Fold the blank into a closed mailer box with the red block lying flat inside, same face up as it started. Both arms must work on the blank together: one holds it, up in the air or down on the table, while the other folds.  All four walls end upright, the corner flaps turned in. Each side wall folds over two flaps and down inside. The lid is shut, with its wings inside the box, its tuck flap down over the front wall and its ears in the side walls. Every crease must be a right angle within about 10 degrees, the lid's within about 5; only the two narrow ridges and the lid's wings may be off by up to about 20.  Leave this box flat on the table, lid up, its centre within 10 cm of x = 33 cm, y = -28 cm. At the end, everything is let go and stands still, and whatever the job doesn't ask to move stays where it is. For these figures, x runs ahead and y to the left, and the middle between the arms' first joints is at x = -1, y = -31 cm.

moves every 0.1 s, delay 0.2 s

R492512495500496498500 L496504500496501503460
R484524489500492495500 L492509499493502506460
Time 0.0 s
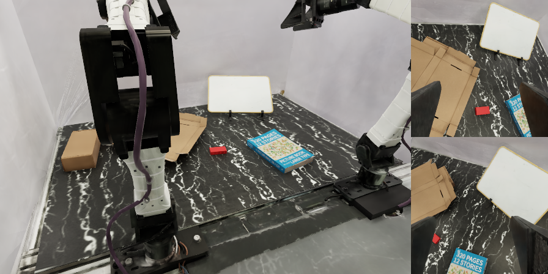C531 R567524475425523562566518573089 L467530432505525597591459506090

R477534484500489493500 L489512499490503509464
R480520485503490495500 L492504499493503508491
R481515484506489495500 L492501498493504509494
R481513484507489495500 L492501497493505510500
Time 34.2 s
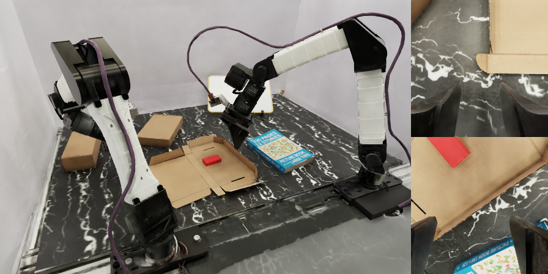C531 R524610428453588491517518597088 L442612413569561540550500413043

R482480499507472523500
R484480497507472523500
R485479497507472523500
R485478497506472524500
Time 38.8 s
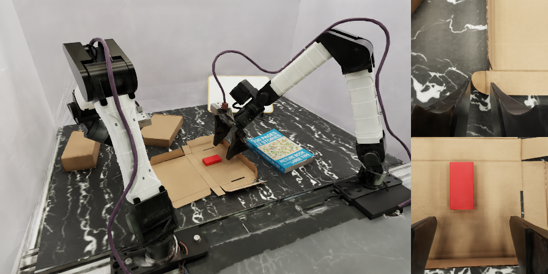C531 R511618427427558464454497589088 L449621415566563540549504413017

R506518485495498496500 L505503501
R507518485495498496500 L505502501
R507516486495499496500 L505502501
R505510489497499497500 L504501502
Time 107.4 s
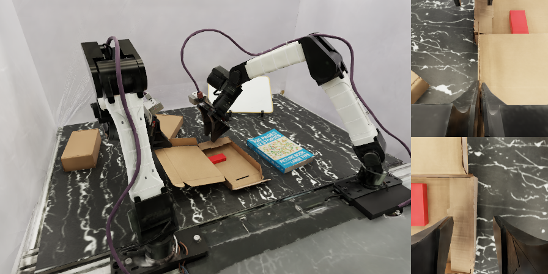C531 R500613441440573467454501589049 L472609424585528545547499412001

R503521499
R503521500
R503523499
R504523499
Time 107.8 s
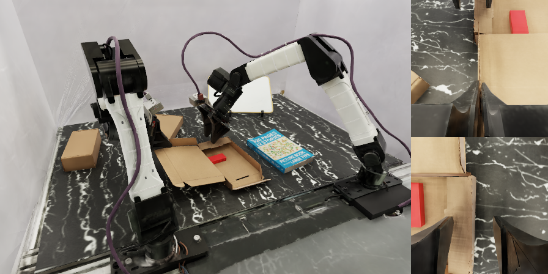C531 R500615442439573468454500589049 L472609424585528545547499412001

R505520499
R505517499
R505515498
R505515498
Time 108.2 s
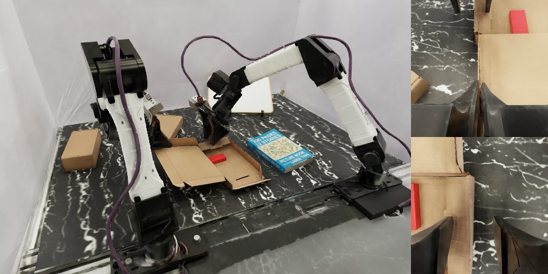C531 R500617442439573468454500589049 L472609424585528545547500412001

R505515498
R505513498
R503508499
R501503500
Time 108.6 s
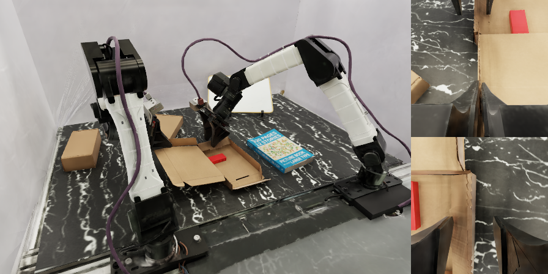C531 R501619442440573467454501589049 L472609424585529545547500412001

hold
R499498500
hold
hold
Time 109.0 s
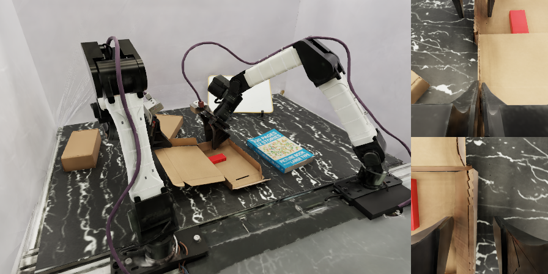C531 R501621441440573467454502589049 L472609424585529545547500412001

hold
R500499500500500500484
R500500499500500500484
R501500498500500500472
R501500497500500500483
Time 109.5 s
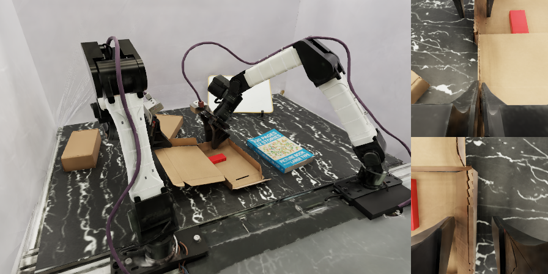C531 R501621441440573467454502589040 L472609424585529545547500412001

R501500497500500500470
R500498498500500500481
R499496499500500501489
R499496498500500500492
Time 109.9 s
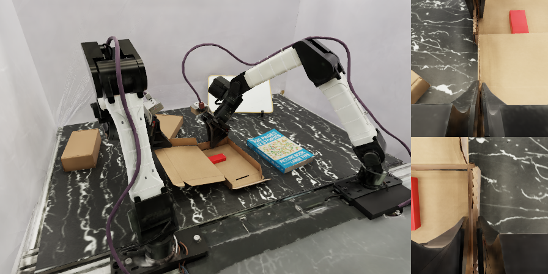C531 R502622441441573467454503589009 L472609424585529545547500412001

R500496498500500500492
R500496498500500500492
R500497499
R500497499
R500497499
R501497500
R501497500
R501497500
R500497499
R500497500
R501497500
R501497500
R500497500
R500497500
hold
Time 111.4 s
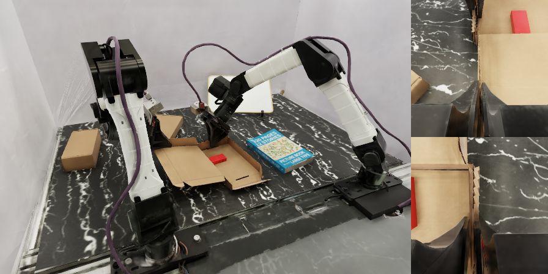C531 R502622441441573467454502589008 L472609424585528545547500412001

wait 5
R499499500500500501526
R499499500500500501526
R499499500500500501524
R499502500
R500505499
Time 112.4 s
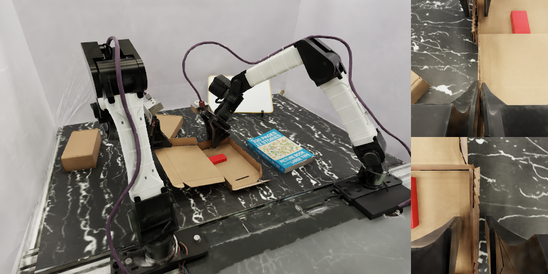C531 R502621441440573467454502589032 L472609424585528545547500412001

R500505499
R500505499
R500499500
R499492501
R499481501500500500506
R499470500500500500506
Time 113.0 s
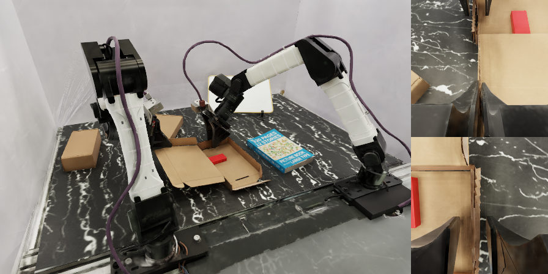C531 R502620441440573467454502589033 L472609424585528545547500412001

R503461496501500501515
R508457492501500502511
R518463482501500501528
R527476473500500500521
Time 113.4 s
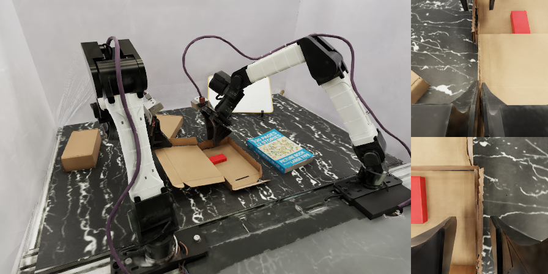C531 R503616440441573467454503589045 L472609424585528545547500412001

R534491464499500498515
R523499471
R516499472501499500519
R513498472502499502519
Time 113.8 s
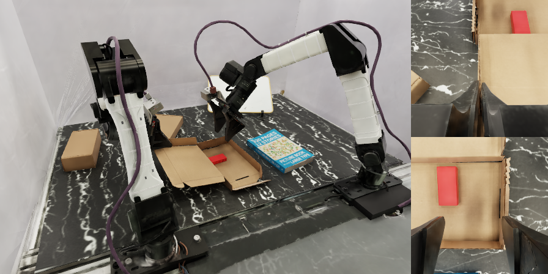C531 R512607433441573467455504589069 L472609424585528545547500412001

R520500467502500501515
R514498475503500501500
R511497477504500502500
R511499477504501502500
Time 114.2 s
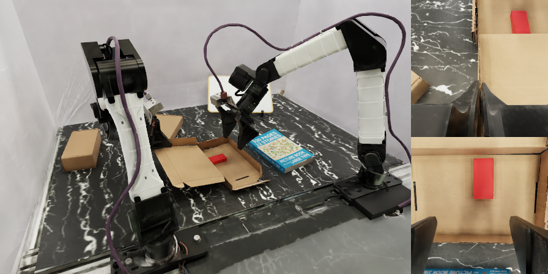C531 R520607422442573464454506588087 L472609424585528545547500412001

R519505470504501500500
R513504478504501500500
R510502481504502501500
R508504484504503501500
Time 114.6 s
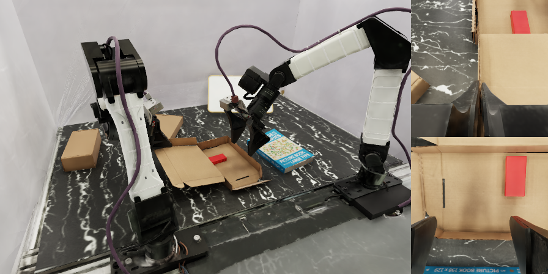C531 R526607413441572464453506588088 L472609424585528545547500412001

R512508481504502500500
R510506481504502500500
R503503491504502500500
R501503495504503500500
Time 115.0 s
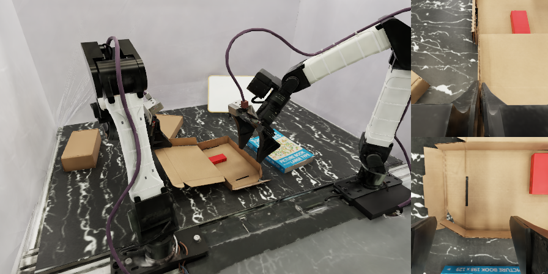C531 R531607405441572464452505588088 L472609424585528545547500412001

R501505497504502500500
R503507495504502499500
R503506495504502500500
R501505496504502500500
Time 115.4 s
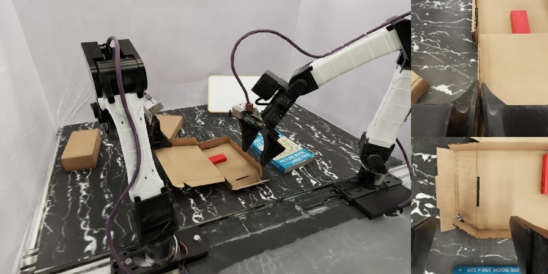C531 R533607401440572464453505588088 L472609424585528545547500412001

R501505497504502500500
R499504500504502500500
R498505500504501500500
R498506500504501500500
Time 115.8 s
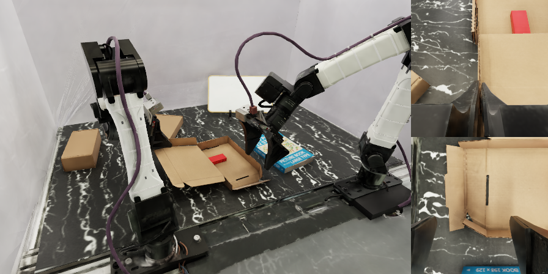C531 R535608399440572464453505588088 L472609424585528545547500412001

R498506501504501500500
R498505502504501500500
R497504504504502500500
R496503504504502500500
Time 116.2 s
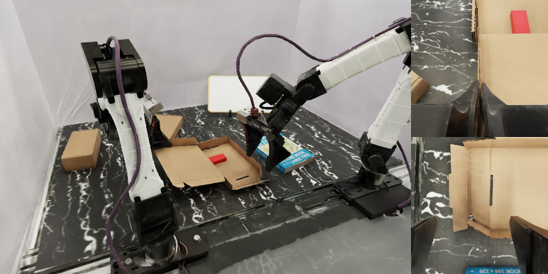C531 R536609397441572464453505588088 L472609424585528545547500412001

R497504504504501500500
R497504504504501500500
R497504504503501500500
R498503503
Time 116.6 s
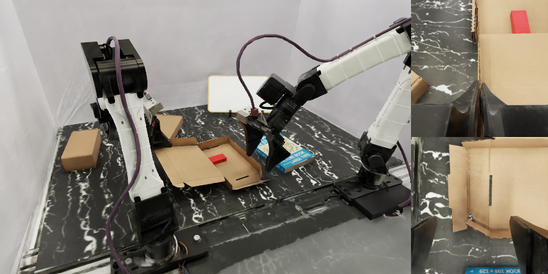C531 R536608398440572466454504588088 L472609424585528545547500412001

R499503502
R500503501
R500503500
R501503499
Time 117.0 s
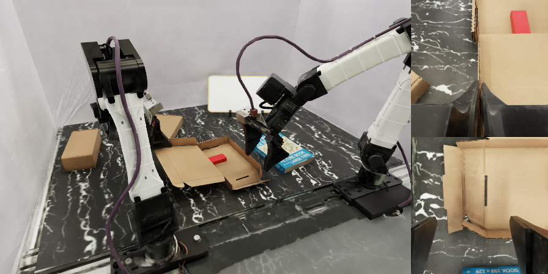C531 R535609399439573468454501589088 L472609424585528545547500412001

R501502499
hold
hold
hold
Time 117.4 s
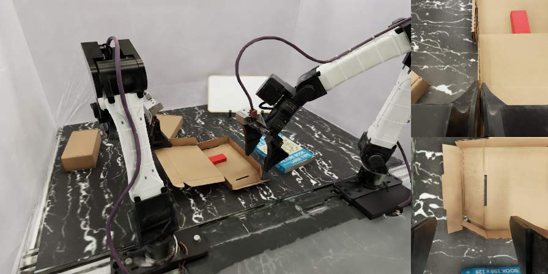C531 R535609399439573468454501589088 L472609424585528545547500412001

R505508502501500496466
R510516505503500492466
R510523505505500489474
R510526505506499487500
R507518504506499490500
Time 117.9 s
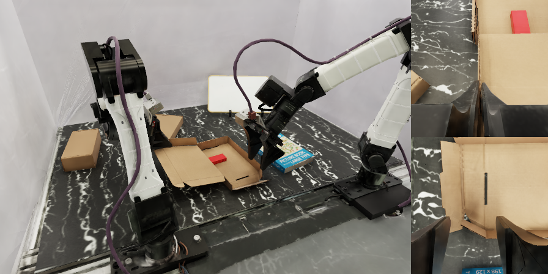C531 R536612399442575469455502589055 L472609424585528545547500412001

R504513504505499494500
R500507506504499499500
R496504507503499500500
R494504508
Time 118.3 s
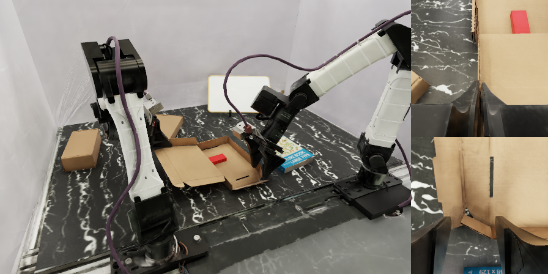C531 R538619399450582471455504589054 L472609424585528545547500412001

R492503509
R489500509502499502500
R487496510503499504500
R485494510503499504500
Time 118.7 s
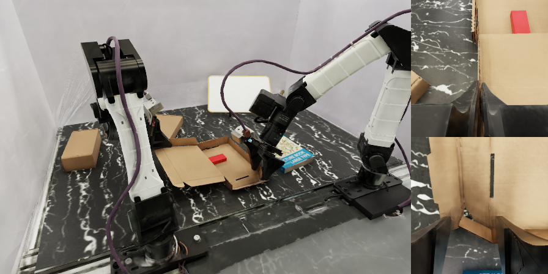C531 R539622399452583471455505589054 L472609424585528545547500412001

R483494510503499504500
R484493510503500504500
R485493510503500504500
R487493509503500504500
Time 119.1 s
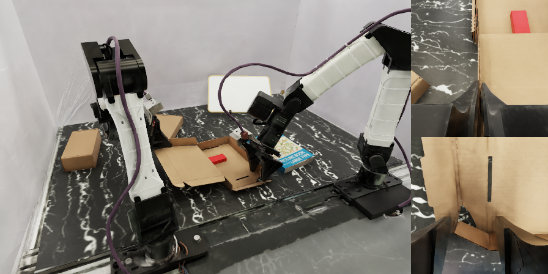C531 R537623400453583471455506589054 L472609424585528545547500412001

R487492509502500504476
R488492509502500504476
R489492508502500504482
R490491508502500504500
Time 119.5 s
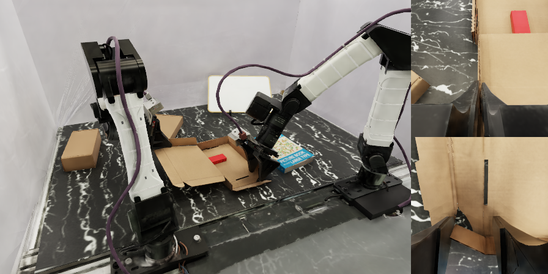C531 R536624400452583471455505589040 L472609424585528545547500412001

R490491508502500504500
R491492507502499503500
R493494505502499502500
R498497503501500501476
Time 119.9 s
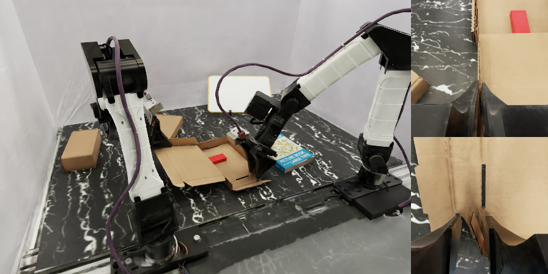C531 R535623401451582472454504589030 L472609424585528545547500412002

R502501501500500500475
R503502501500500499483
R503502500
R504502499
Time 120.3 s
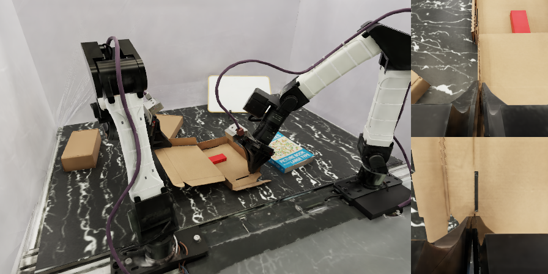C531 R533621402449582472453501588003 L472609424585528545547500412002

R504502499
R503502499
R503502499
R503502499
R503502499
R503502499
R503502499
R503502499
R503502499
R503502499
R503502499
R503502499
R503502499
R503502499
R502502499
R502502499
R502501499
R502501499499501499519
R502501499499501499519
R500500500500501500515
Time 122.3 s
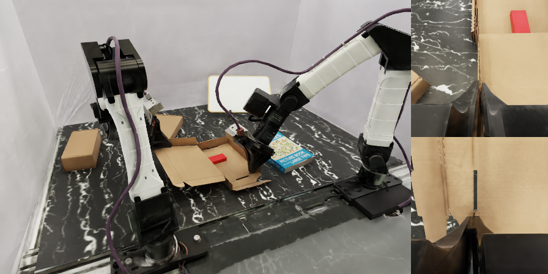C531 R533621402450582472453501588004 L472609424585528545547500412002

R494496502
R493495502501500503500
R493495502501500503500
R493495502501500503500
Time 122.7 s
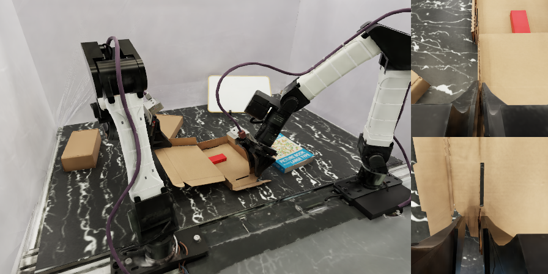C531 R535623401452583472453503588021 L472609424585528545547500412002

R492488502
R492480502
R489470499
R486462497
R480463486500500502489
R476470474500500501489
R479481469499500499491
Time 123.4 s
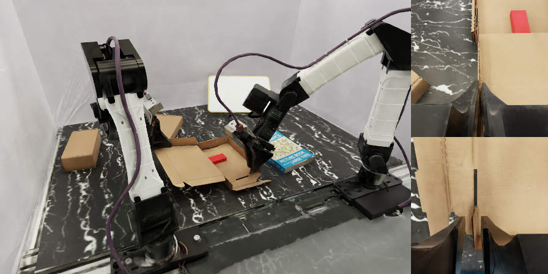C531 R532617402450582473454501589020 L472609424585528545547500412002

R478489466499501498488
R477495470499502497489
R475498471499503497495
R481498477
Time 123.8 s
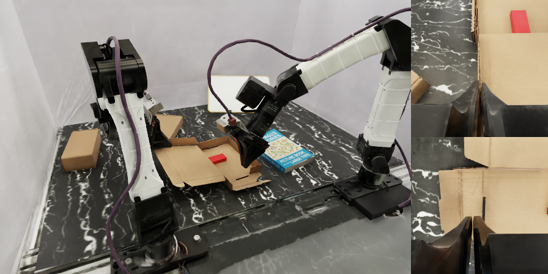C531 R525610394449581472452500588003 L472609424585528545547500412002

R483497481
R483497485
R481497485
R482498485
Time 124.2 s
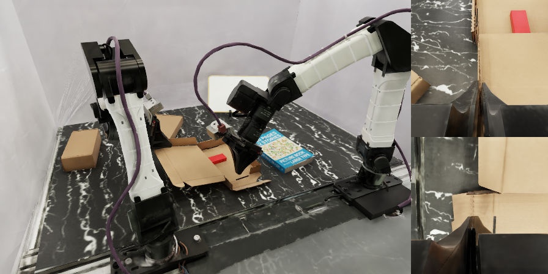C531 R520611387451582472454502589000 L472609424585528545547500412002

R484497487
R486496489
R486497490
R486498490
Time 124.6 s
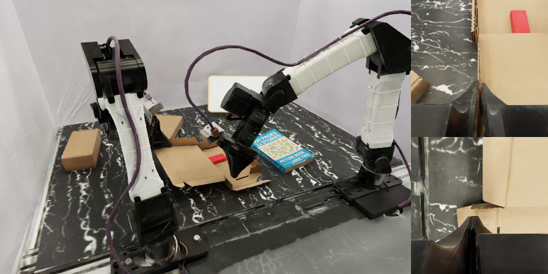C531 R517612384451583473454503589000 L472609424585528545547500412002

R486499490
R485498490
R487496492500499503500
R488494493501499504500
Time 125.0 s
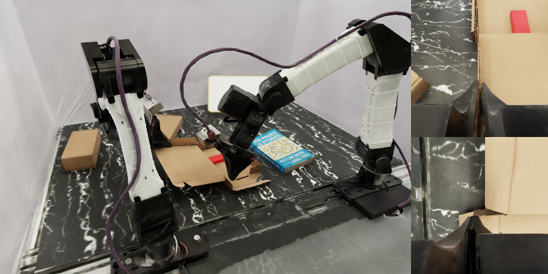C531 R515613382452584473455503589000 L472609424585528545547500412002

R489494494500499504500
R490494494500499504500
R491494494500499503500
R491495494500499503500
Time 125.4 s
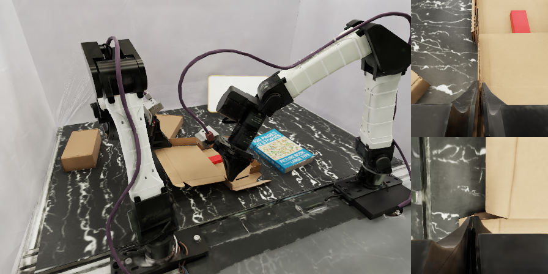C531 R514613382452584473455503589000 L472609424585528545547500412002

R492495495
R494497497
R497499499
hold
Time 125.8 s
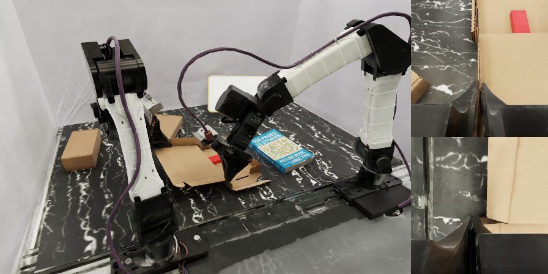C531 R513612381450582473454502589000 L472609424585528545547500412002

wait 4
R499509499
R499518499
R499524499
R502528499
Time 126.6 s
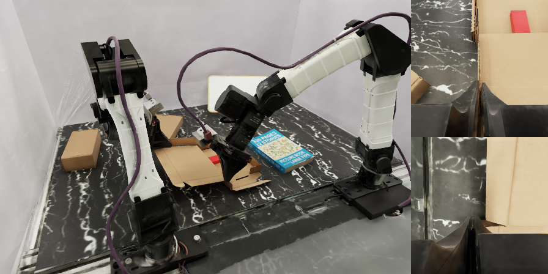C531 R511612380449582473454501589000 L472609424585528545547500412002

R508524501
R510520501
R514513504
R516510506
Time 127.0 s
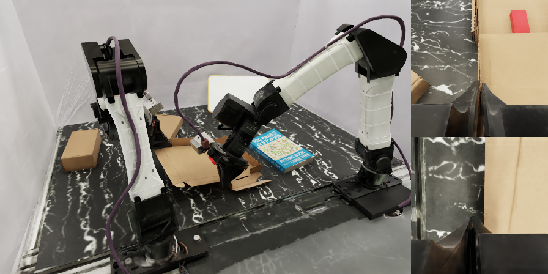C531 R510617380449581473454501589000 L472609424585528545547500412002

R521509509
R522505512
R519500515
R516495519
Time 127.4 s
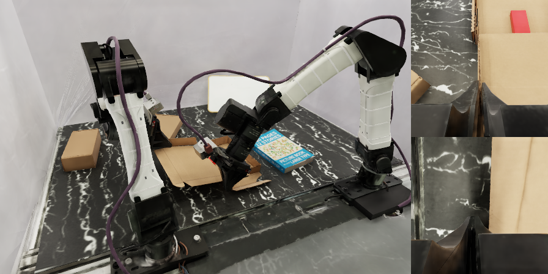C531 R513621380451583473454502589000 L472609424585528545547500412002

R512494516
R510495515
R510497512499497501500
R509498511499497501500
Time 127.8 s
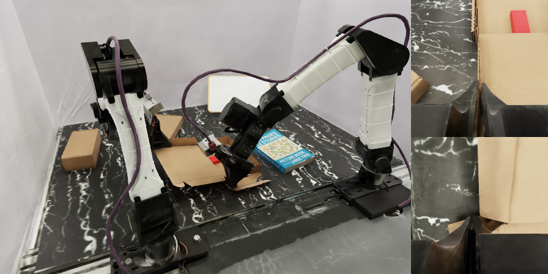C531 R516621385450583474456501590000 L472609424585528545547500412002

R509498512
R509498511
R509498508499497500500
R508498507
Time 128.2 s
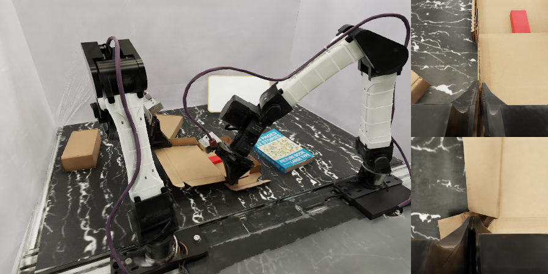C531 R515621388449582474456501590000 L472609424585528545547500412002

R507498506
R507498505
R507498505
R507498504
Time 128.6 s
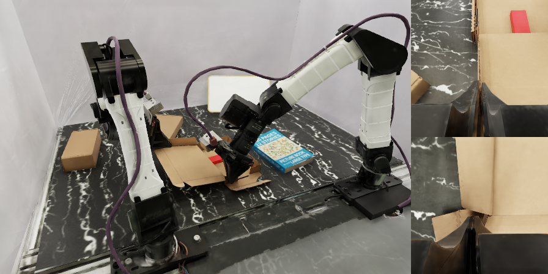C531 R515621389449582474456501590000 L472609424585528545547500412002

R507498504
R506499503
R505498501
R504498499
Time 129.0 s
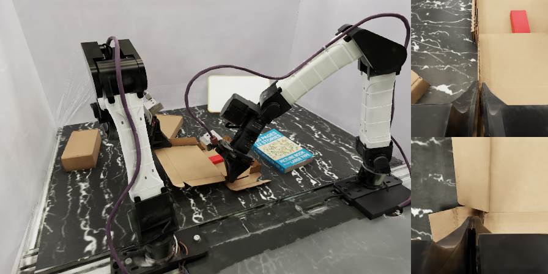C531 R516621390450582473455501589000 L472609424585528545547500412002

R503498499
R503498499
R502498500
R502498500
